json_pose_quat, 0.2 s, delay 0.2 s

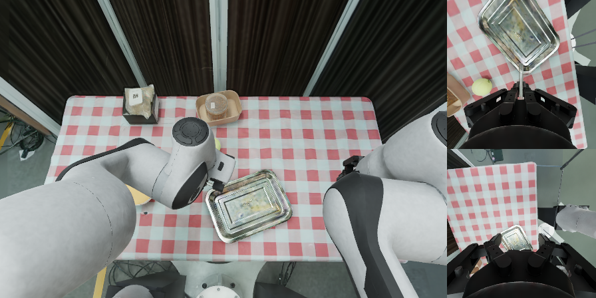R 324 -252 300, -3 1 -100, -100 0 3, 85. L 382 86 121, -2 0 -100, -97 25 2, 8. Camera 177 -2 897, 37 5 -93, 11 -99 -1
{"right": {"position": [0.324, -0.252, 0.300], "rotation": [0.007, 0.707, -0.707, -0.012], "gripper": 0.085}, "left": {"position": [0.382, 0.086, 0.121], "rotation": [0.008, 0.613, -0.790, -0.005], "gripper": 0.008}}

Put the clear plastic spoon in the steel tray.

{"left": {"position": [0.364, 0.013, 0.100], "rotation": [0.001, 0.750, -0.661, -0.001], "gripper": 0.000}}
